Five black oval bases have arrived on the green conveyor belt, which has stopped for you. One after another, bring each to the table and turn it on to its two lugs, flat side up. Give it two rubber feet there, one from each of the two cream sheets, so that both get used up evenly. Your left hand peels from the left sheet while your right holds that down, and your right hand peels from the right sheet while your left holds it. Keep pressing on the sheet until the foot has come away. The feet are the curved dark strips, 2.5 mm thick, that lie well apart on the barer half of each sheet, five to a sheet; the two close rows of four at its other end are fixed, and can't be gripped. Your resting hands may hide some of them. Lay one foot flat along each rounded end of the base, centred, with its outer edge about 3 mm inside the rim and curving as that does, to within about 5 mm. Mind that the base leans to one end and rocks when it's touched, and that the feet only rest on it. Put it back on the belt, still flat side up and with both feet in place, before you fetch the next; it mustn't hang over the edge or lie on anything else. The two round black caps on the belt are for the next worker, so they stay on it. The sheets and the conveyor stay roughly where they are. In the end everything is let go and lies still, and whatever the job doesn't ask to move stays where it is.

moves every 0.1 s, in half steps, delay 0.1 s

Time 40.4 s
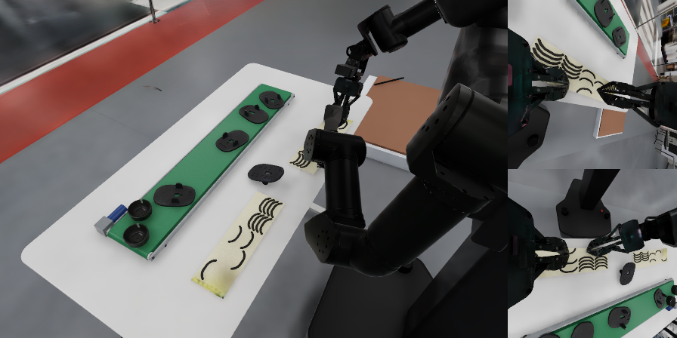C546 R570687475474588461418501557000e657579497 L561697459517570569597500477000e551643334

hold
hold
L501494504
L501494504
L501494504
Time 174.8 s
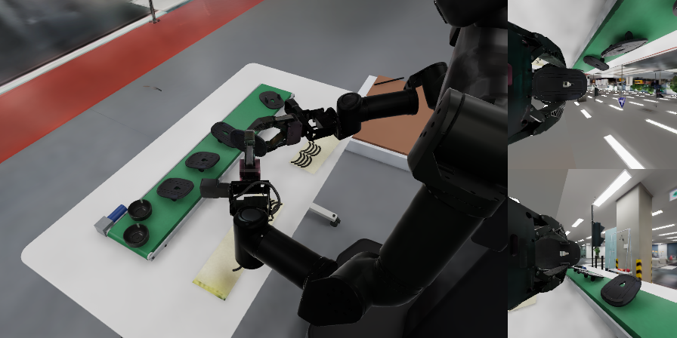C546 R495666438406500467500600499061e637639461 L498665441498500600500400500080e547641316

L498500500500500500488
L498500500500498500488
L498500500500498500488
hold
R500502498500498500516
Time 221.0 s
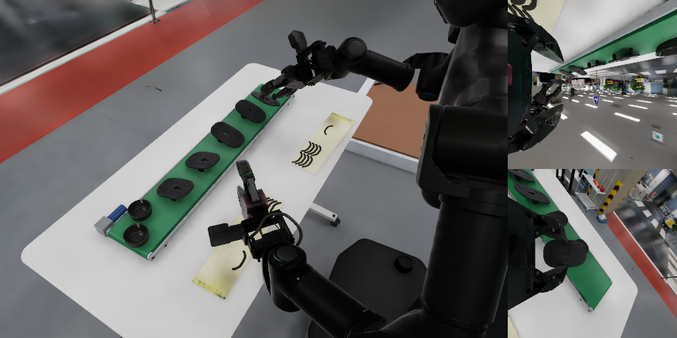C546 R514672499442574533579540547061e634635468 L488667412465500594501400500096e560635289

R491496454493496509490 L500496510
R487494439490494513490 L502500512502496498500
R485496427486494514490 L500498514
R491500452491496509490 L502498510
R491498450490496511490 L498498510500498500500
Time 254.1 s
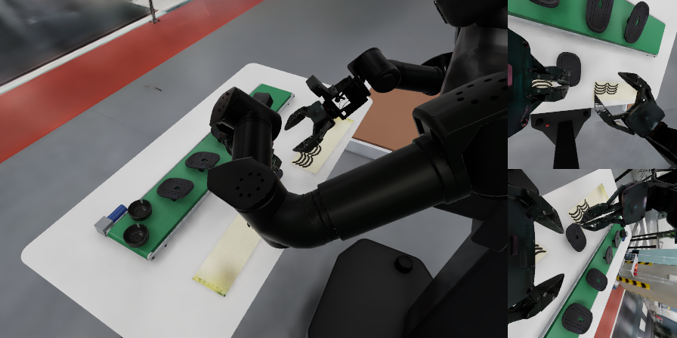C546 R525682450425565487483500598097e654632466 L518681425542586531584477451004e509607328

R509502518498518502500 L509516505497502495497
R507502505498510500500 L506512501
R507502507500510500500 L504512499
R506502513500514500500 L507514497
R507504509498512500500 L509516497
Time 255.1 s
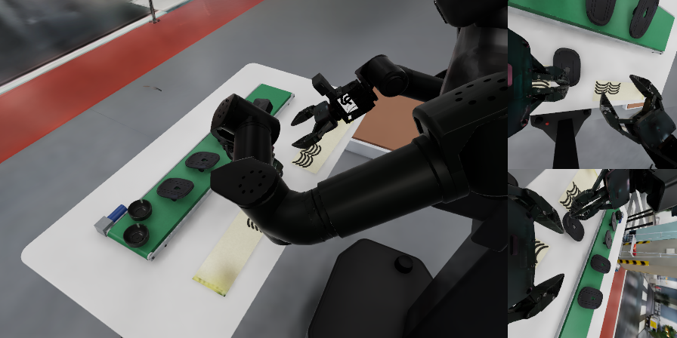C546 R527681456423564504506501600097e657636455 L520686425544585529583474451004e510609330

L504504501
L504504501
L504504499
L502504498
hold
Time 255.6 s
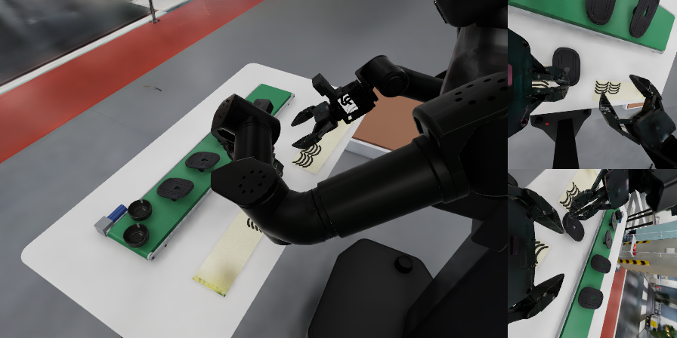C546 R527681456423564504506501600097e657636454 L520687426544585529583474451004e510609331

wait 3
R493502491500504498500 L500504500
R485504481500508498500 L500506498
R476502472498508500500 L502506498
R476504474498508498500 L500506498500502500497
R475502476498510498500 L500506498500502500514
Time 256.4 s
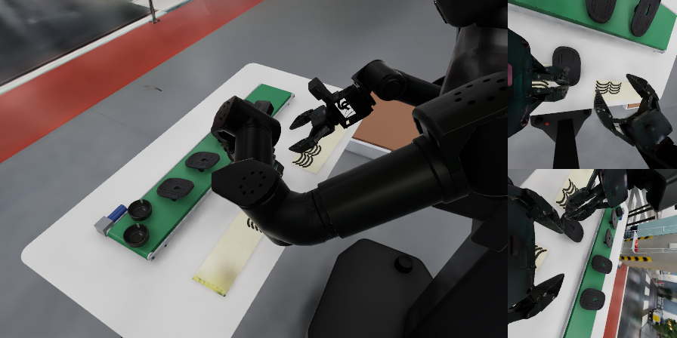C546 R525683454425566508511501599097e654639451 L520688425544585529583474451004e510609330

R474500474498510498500 L500502498498502498513
R476502474498510498500 L494472497500500498510
R476502474498510498500 L484444496
R479502477498508498500 L463446476503494505500
R481500479498506500500e477506490 L452464456505488505500
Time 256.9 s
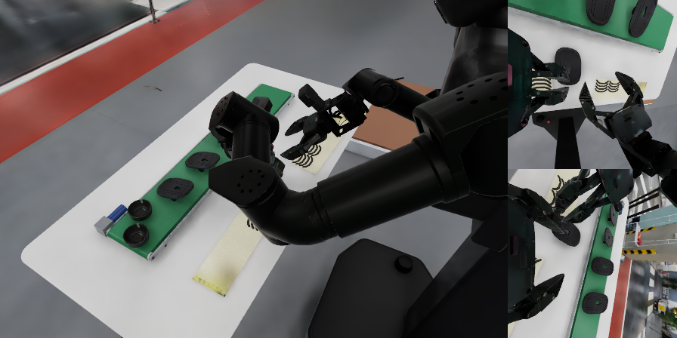C546 R520684447428568515521501598097e644645440 L519683424545585529583474450015e509607328

R482502483500506500500e480504497 L448478443503484505500
R482504485500506498500 L452484444505482505500
R481502479498506498500 L454488446507480505500
R484500483498506500500 L465494454505484505500
R483502481498508498500e478502497 L470492461505484505540
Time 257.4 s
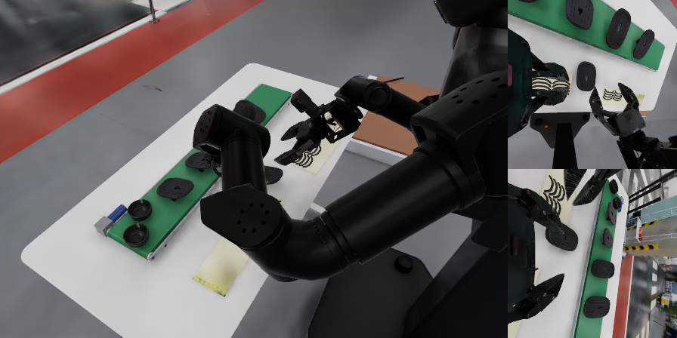C546 R516685444430570518527501596097e639646436 L507679412536585538590479461015e509604312

R479504481500510498500e470502497 L468490459507480505540
R473502478500508498500 L464492458507476507540
R478504474498508498500 L471494465507478507540
R478504474498510498500 L480494473507478505540
R479506477498510498500e472500500 L482496475509476507532e529510454
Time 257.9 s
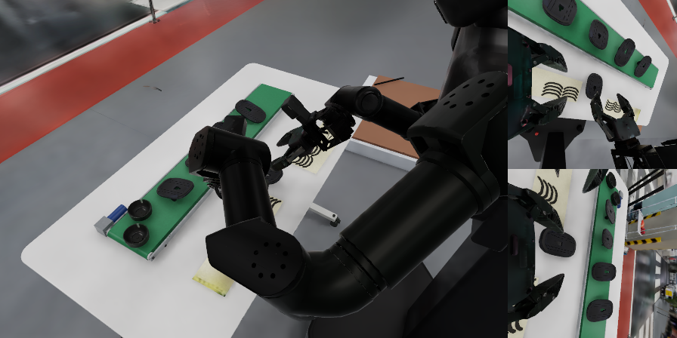C546 R511687439434572524536501593097e632647431 L499677402522584550597487479070e514604297

R481504479498508498500e474500512 L485496479509476507519e531512458
R485506492501508496500 L491498480507478505508
R486504488498510498500 L489496482507478505500
R486504486498510498500e479498503 L488496484507478507500
R490506488498510498500e481498515 L490496486507478507500
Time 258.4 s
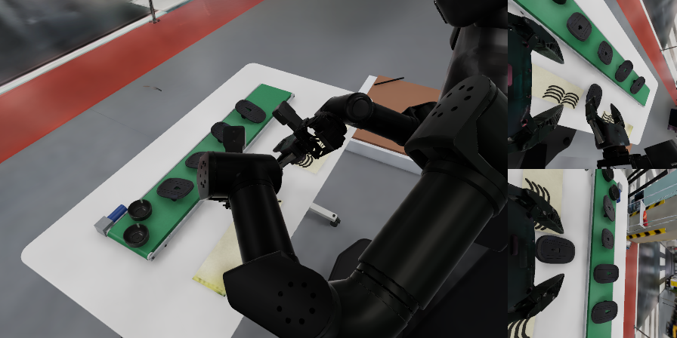C546 R508689435439574529543501590097e626647429 L495677398507581558600494497096e520605288

R491508495500508498500 L492496489507480505500
R493506493 L496498489506486503500
R495506495500506498500 L494498489503486505500
R496510499500508498500e488498524 L492496489505482505500
R496508497500506500500e488496537 L495496491506488503500
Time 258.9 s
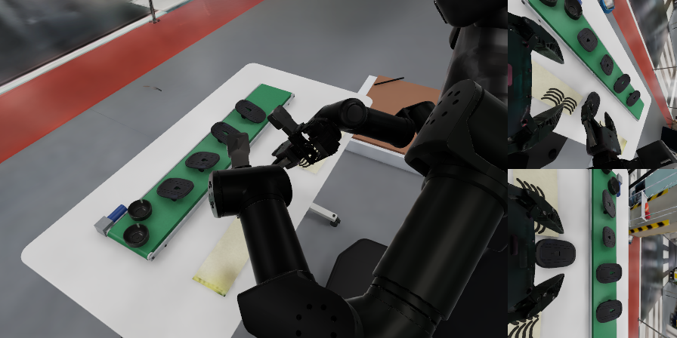C546 R507691434442575533550501587097e623647429 L492676395492578562599499514096e525605282

R499504506 L499500494
hold
hold
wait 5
R498510502
R497520504
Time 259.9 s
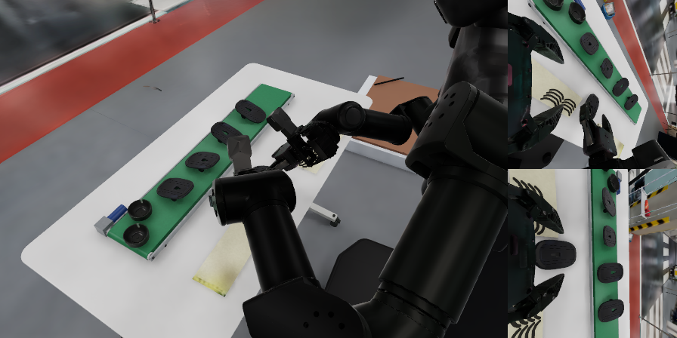C546 R506692433443575534552501585097e622647433 L492676394488576564598499519096e527604279

R499524504500498498500e495496534
R500520502e494494542
R499516508
R500516500
R502516498
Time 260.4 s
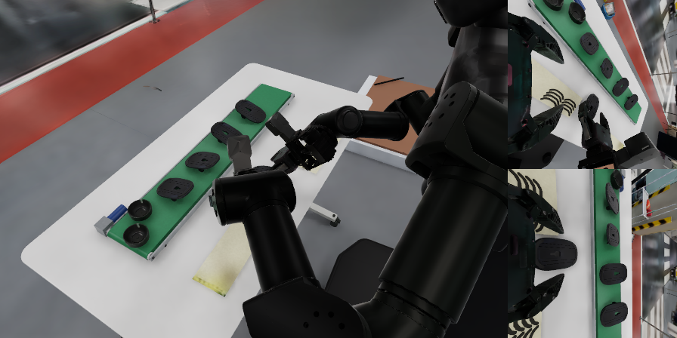C546 R506696434443575533552501586097e621646439 L492676394488576564598499519096e527604279

R504516499e500494528
R504512499e497494534
R502512502
R501512496
R504510499
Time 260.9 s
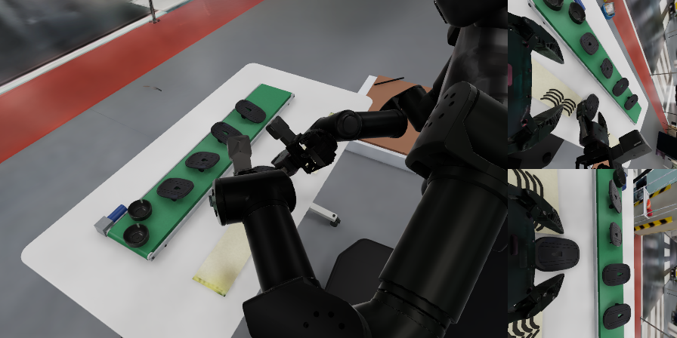C546 R506700433443575534552501586097e620645443 L492676394488576564598499519096e527604279

R504506499500498500489e499496518
R502502498500498500489e497494522
R500500502500500500487
R498500500500500500492
R500502500500500500493
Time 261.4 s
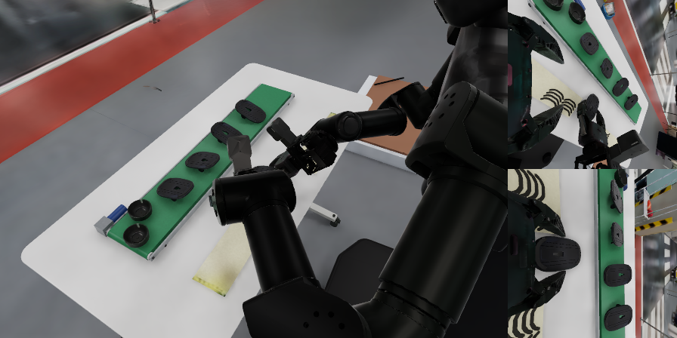C546 R507701433443575533551501586085e620644446 L492676394488576564598499519096e527604279

R500500498500500500495
R502500498500500500488e493494517
R500500498500500500489e493494519
R500502502500498500490
R500500502500500500490
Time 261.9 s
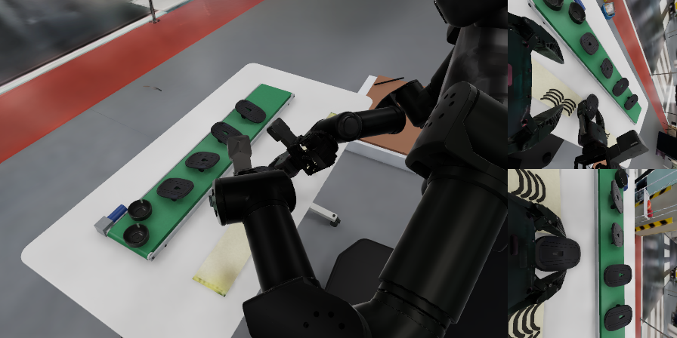C546 R507701433443575533551501586080e620644447 L492676394488576564598499519096e527604279

hold
hold
hold
hold
hold
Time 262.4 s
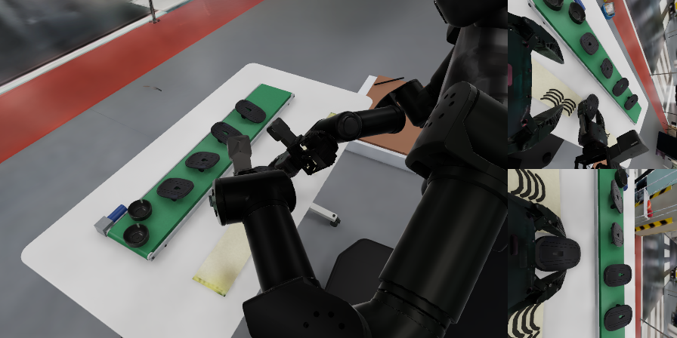C546 R507701433443575533551501586080e620644448 L492676394488576564598499519096e527604279

R500492500502500502490
R500484502503500507490
R496468501506500513490
R498460498509500518490
R499448504511500520490
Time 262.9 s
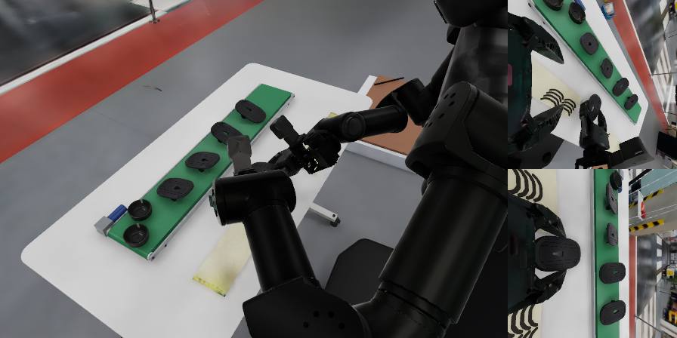C546 R506697434440572536551500586080e621644449 L492676394488576564598499519096e527604279

R500440512511498520490
R499444530511498518490
R500452538508500515490
R504466553505500509490
R502472563
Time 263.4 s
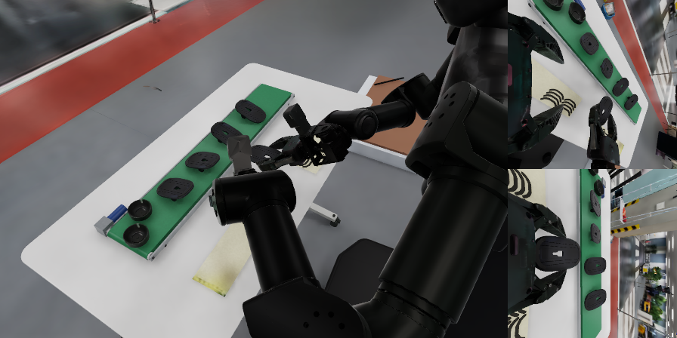C546 R506685440430557542551500586080e627642454 L492676394488576564598499519096e527604279

R503482573
R499486575
R500492563
R500492563
R500494567
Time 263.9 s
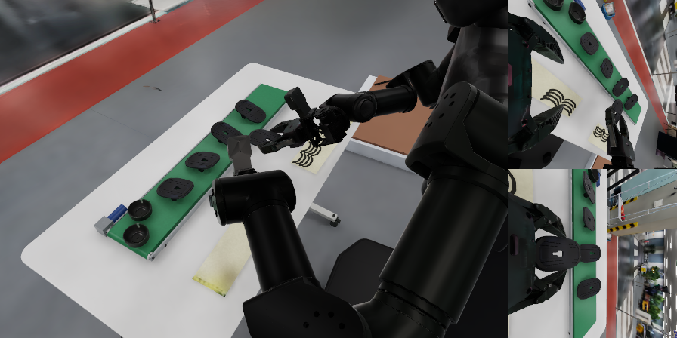C546 R507682457429556542551500586080e631638463 L492676394488576564598499519096e527604279

R500492577
R502494577
R502494577
R502496577
R502494577
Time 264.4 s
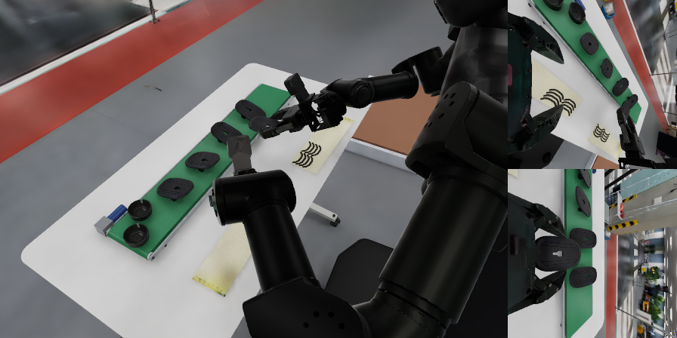C546 R508682473429556541550500586080e635633471 L492676394488576564598499519096e527604279

R502494577
R500494577e514486516
R502494577e512486514
R505498576
R507500576
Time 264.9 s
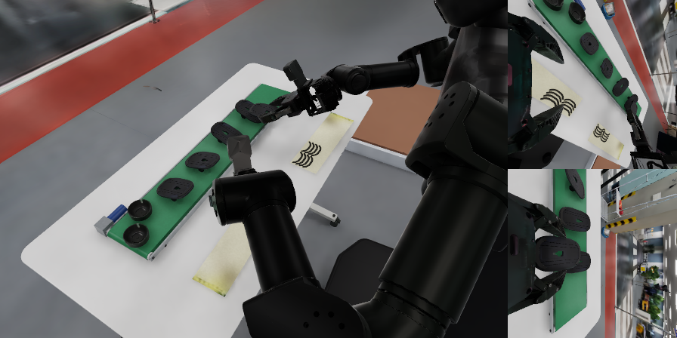C546 R508681492428556541550501586080e638628477 L492676394488576564598499519096e527604279

R503496575
R502494577
R502494577
R502494577
R502494577
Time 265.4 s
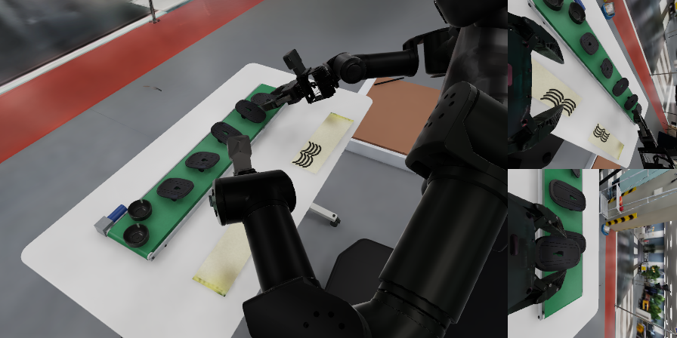C546 R510682512429556541550500586080e639623482 L492676394488576564598499519096e527604279

R500494563
R500494563
R500494567
R504502567497500495490
R504510555494500489490
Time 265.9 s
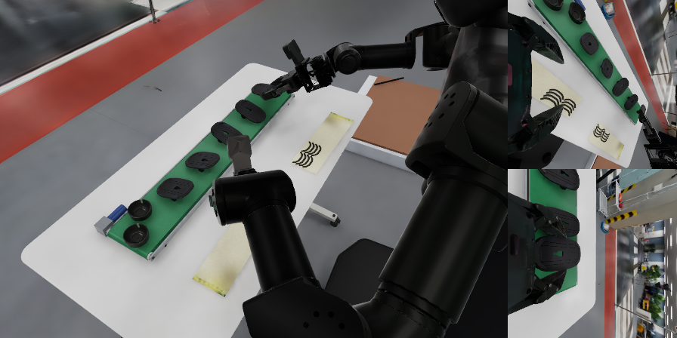C546 R510682526428556541550500586080e637620485 L492676394488576564598499519096e527604279

R502518541492500485490
R498522528492500485490
R494514511493500491490
R493510503493500491490
R498516498492500489490
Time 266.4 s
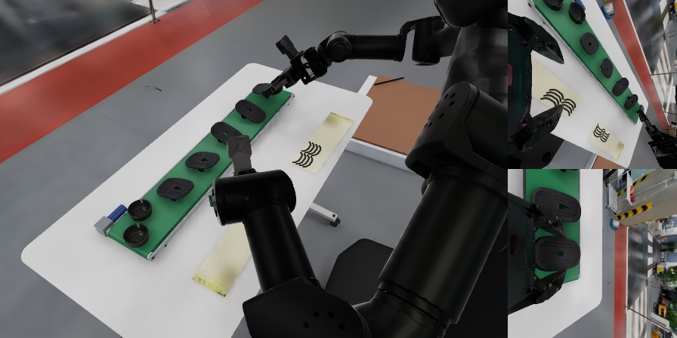C546 R512688536437568537550500586080e629617487 L492676394488576564598499519096e527604279

R494508497495500493490
R494506499497500495490
R496512497495498493490
R496506497
R496502499498500498490
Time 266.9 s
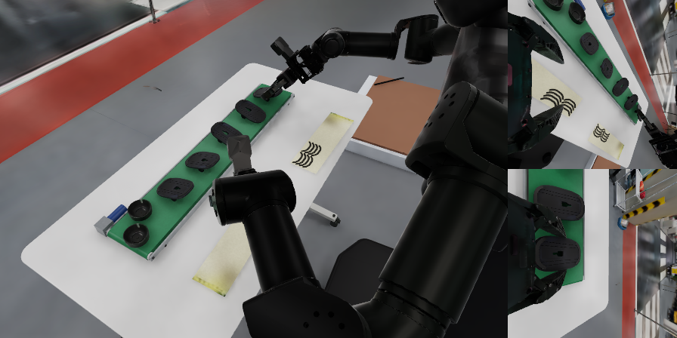C546 R512691535442574533550501587080e624616488 L492676394488576564598499519096e527604279

R496508497
R496512497
R496512497
R496506497500500500517
R497502495500500500517
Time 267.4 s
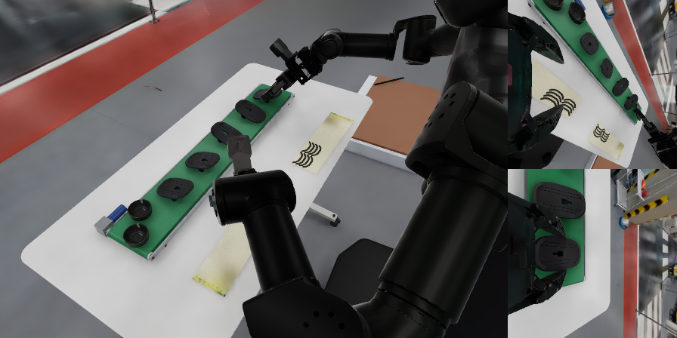C546 R512693536443575533550501586080e623616488 L492676394488576564598499519096e527604279

R496498497500500500515
R498498498500498500507
R497498495
hold
hold
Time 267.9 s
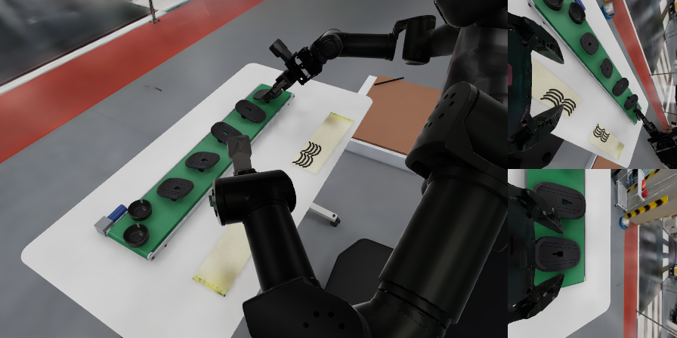C546 R512694535443575533550501586097e623616487 L492676394488576564598499519096e527604279

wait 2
R500472502
R501442506
R511424506
R523430497
R534454487
R535468485
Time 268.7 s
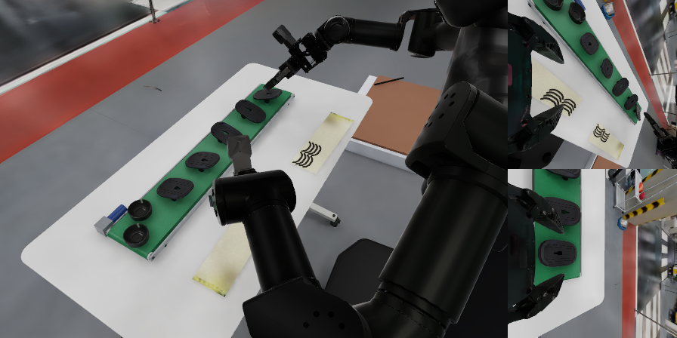C546 R514681535443575533550501587097e627612491 L492676394488576564598499519096e527604279

R533480485
R528484486
R524490488
R522492491
R517494493
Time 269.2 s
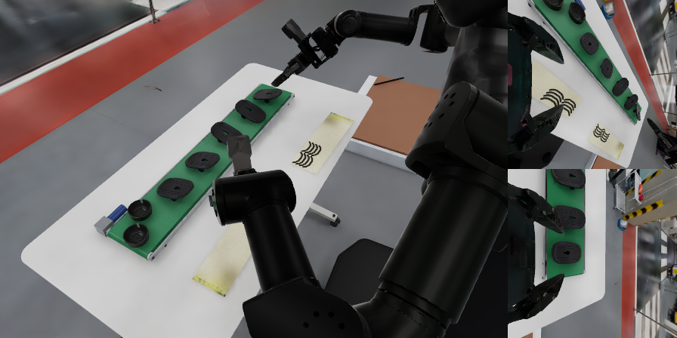C546 R522675531443575533550500587097e636609492 L492676394488576564598499519096e527604279

R517494495
R509498495
R509498497
R511496496
R511496496
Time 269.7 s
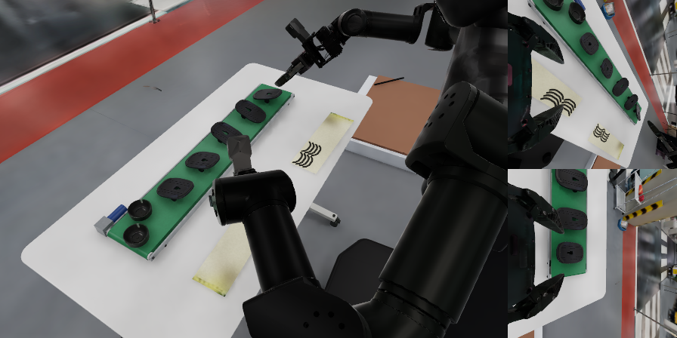C546 R524674529443575533550500587097e640608492 L492676394488576564598499519096e527604279

R511496496
R511494494
R510496498
R506500499
Re499508496
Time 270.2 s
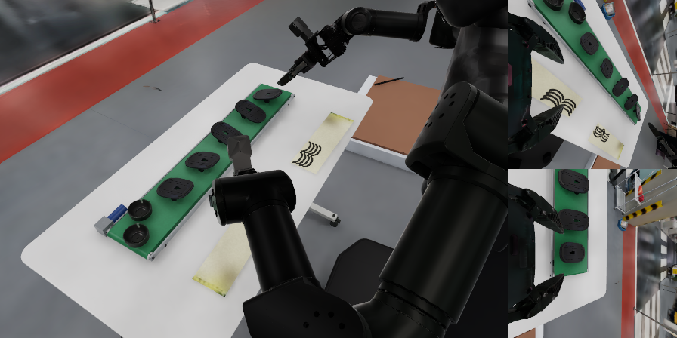C546 R527672528443575533550500587097e642607493 L492676394488576564598499519096e527604279

Re499508496
hold
hold
hold
hold
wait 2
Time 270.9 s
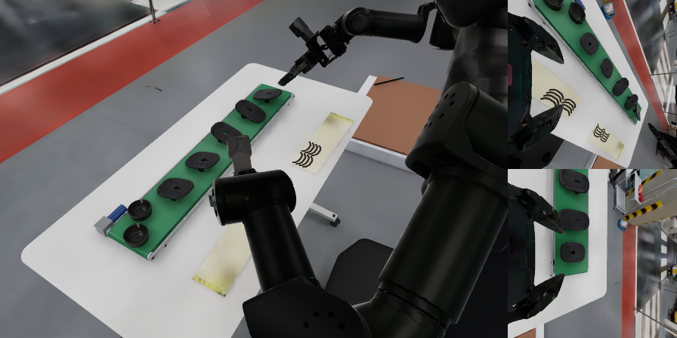C546 R527673528443575533550500587097e642608492 L492676394488576564598499519096e527604279

hold
hold
hold
hold
hold
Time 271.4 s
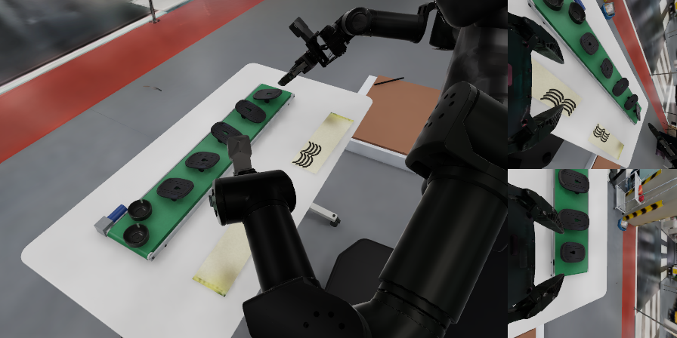C546 R527673528443575533550500587097e642608492 L492676394488576564598499519096e527604279

hold
hold
hold
hold
hold
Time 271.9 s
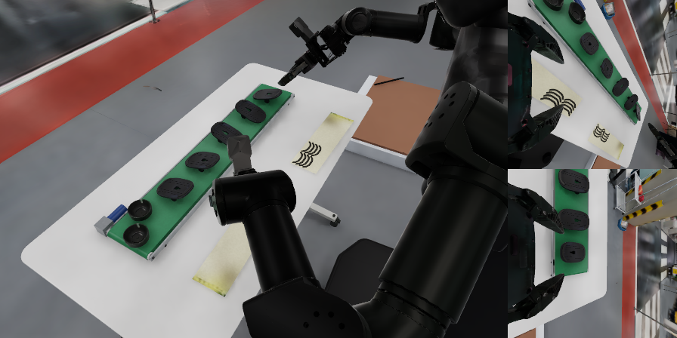C546 R527673528443575533550500587097e642608492 L492676394488576564598499519096e527604279

done
